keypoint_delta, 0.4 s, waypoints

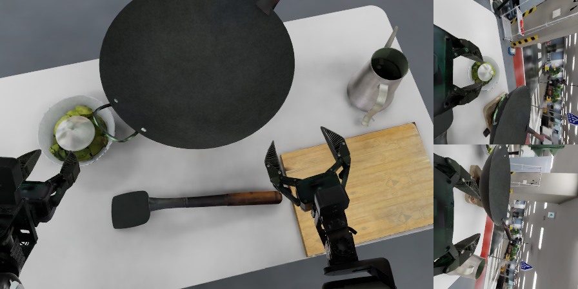R 154 827 334, -24 9 96, 96 -13 26, 96. L -323 851 287, 4 56 83, 100 0 -5, 59. Camera 998, 0 94 34, 100 0 0

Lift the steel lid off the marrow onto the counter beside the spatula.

L506547576480499501520499500
